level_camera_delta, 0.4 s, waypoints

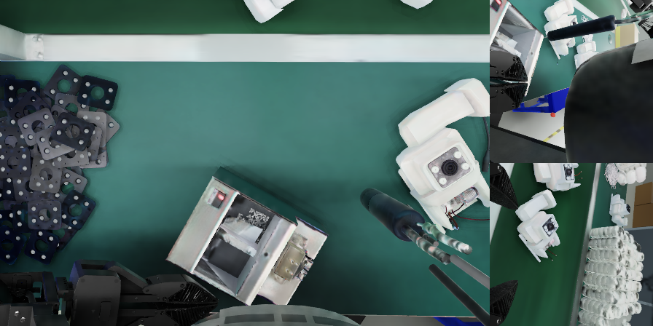R 358 580 96, -21 59 78, 97 1 25, 92. L -61 614 -223, 90 42 -15, -16 0 -99, 0. Camera 809, -3 100 -9, 100 3 0

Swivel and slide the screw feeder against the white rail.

L486512484500499500500
